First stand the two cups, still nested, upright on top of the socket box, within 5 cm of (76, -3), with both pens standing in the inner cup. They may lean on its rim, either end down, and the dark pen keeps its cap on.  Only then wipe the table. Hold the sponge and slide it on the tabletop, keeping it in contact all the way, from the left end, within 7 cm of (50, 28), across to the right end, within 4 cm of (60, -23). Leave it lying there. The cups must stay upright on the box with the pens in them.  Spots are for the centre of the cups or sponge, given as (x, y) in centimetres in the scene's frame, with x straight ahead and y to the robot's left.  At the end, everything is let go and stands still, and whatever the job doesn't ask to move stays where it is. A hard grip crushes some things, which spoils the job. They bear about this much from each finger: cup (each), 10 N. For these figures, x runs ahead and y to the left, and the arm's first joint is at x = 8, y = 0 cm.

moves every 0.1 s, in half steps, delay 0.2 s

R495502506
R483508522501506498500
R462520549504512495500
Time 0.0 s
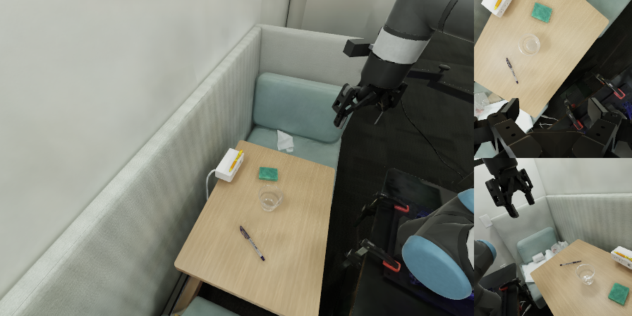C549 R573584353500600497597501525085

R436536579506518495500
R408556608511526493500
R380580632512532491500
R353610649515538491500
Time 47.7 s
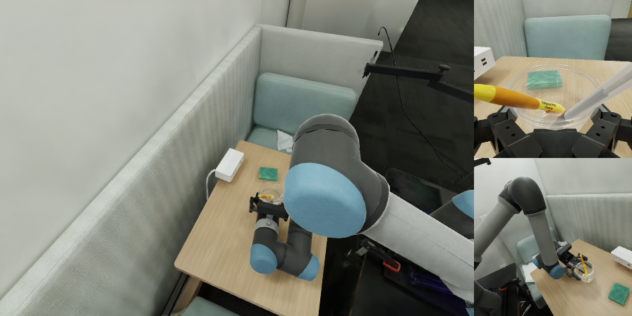C549 R543687368522533592597500476085

hold
hold
hold
hold
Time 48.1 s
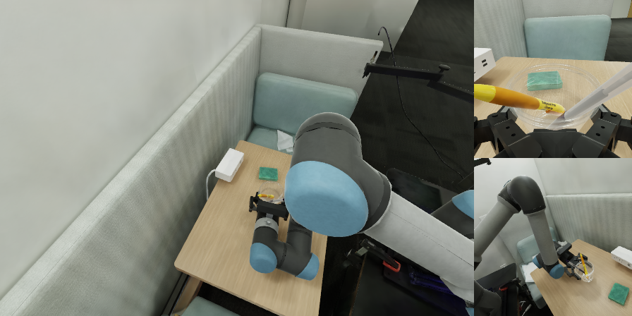C549 R543687369523533592597500476085

R494496508
R486490515
R480482520
R473478525
R471474528500498500500
R469474529
R468472531
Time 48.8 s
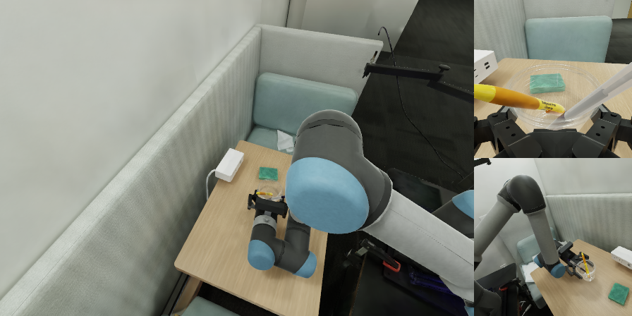C549 R541685371523533592597500476085

R468472531
R468472531502498501500
R467472530
R467472530
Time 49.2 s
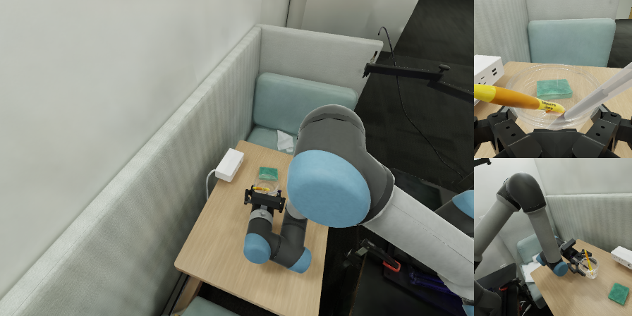C549 R537682375522533592597499477085

R467472530502496501500
R467472530
R468472531
R468472531
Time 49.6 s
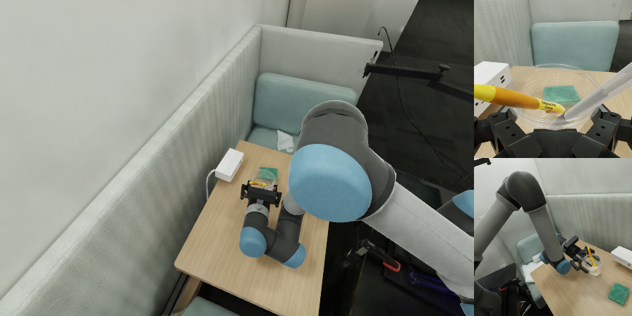C549 R534679378521533592598499478085

R468472531
R468470531499498502500
R467470530
R467472530
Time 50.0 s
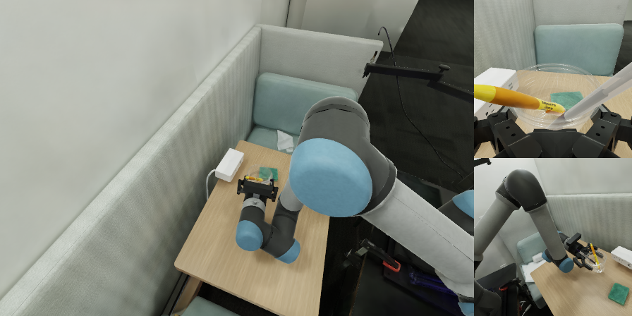C549 R530676381520532592598499479085

R465472531500496500500
R465474531
R467474533
R467476533
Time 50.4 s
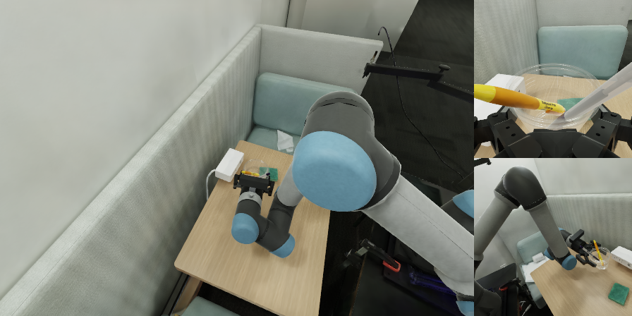C549 R527672385519533592598499480085

R467476533
R464478533500498503500
R464478533
R464480533
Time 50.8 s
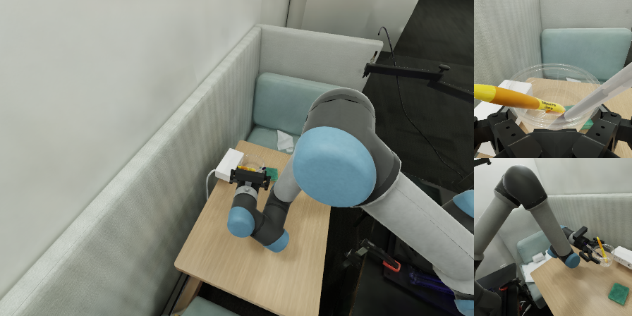C549 R523670389519533593598499481085

R463480535502496501500
R463482535
R463484535
R465488536
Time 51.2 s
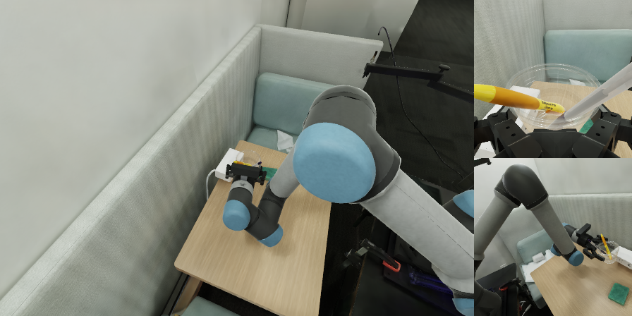C549 R519667393517533593598499482085

R466494534
R466498534500498500500
R466502534
R466504534500496500500
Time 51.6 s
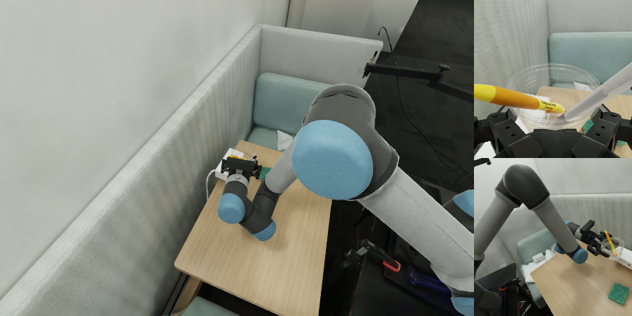C549 R514665397516532593598500483085

R466506534
R466508534
R466508534
R466512534498496499500
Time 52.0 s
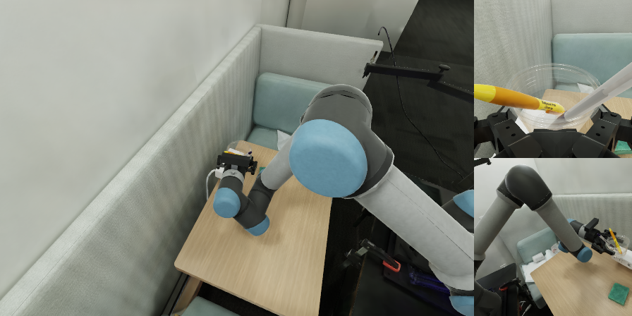C549 R510665401515532593599500484085

R467514533
R475514526
R477518523
R482522519
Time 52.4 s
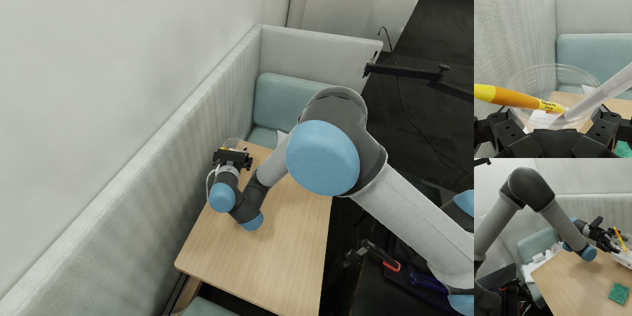C549 R506665405514533594599500485085

R484526518
R489530511
R491532508
R496532505
